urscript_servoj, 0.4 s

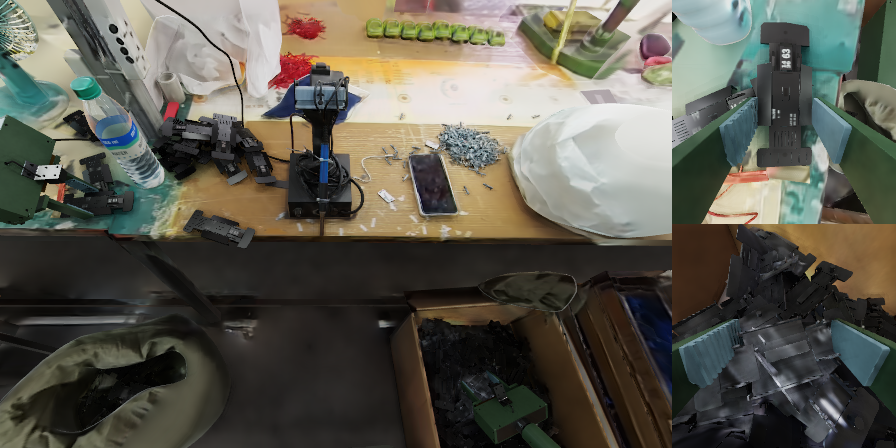R joints 73 -58 -96 -74 82 20 -61, 319 -480 295, 68 21 -71, 29 -96 -1, 80. L joints -146 -67 113 -79 -58 109 58, 635 394 764, 13 -37 -92, -99 -8 -11, 49. Camera 262 -39 1267, 52 -6 -85, -6 -100 4
servoj([1.2748, -1.0118, -1.6746, -1.2972, 1.4321, 0.3493, -1.0577]) # right
rq_move(19) # right
servoj([-2.5508, -1.1691, 1.9731, -1.3796, -1.0145, 1.8965, 1.0146]) # left
rq_move(111) # left

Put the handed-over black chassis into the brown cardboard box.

servoj([1.2669, -0.8946, -1.6394, -1.5405, 1.2809, 0.5611, -0.8704]) # right
servoj([-2.5474, -1.1696, 1.9726, -1.3874, -1.0139, 1.8953, 1.0126]) # left
rq_move(211) # left
